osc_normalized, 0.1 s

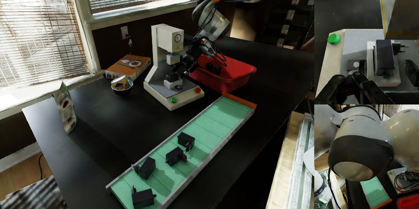R 635 -230 109, 27 71 -64, 94 -34 2, 63. Camera 191 502 535, 51 -63 -59, -80 -60 -4

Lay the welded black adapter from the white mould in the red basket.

[0.003, 0.010, -0.009, 0.000, 0.000, 0.000, -0.41]
